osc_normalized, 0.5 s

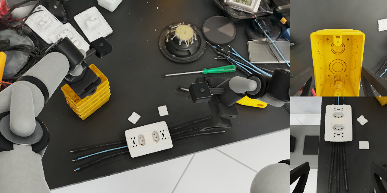R 368 -175 134, -2 64 -77, 100 1 -1, 88. L 519 91 134, 8 -15 -98, -88 -47 0, 66. Camera 9 52 1136, 40 -10 -91, -24 -97 0

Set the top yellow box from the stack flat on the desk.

[0.000, 0.000, 0.000, 0.000, 0.000, 0.000, -1.00, -0.018, 0.009, 0.243, -0.003, 0.003, 0.004, -0.20]
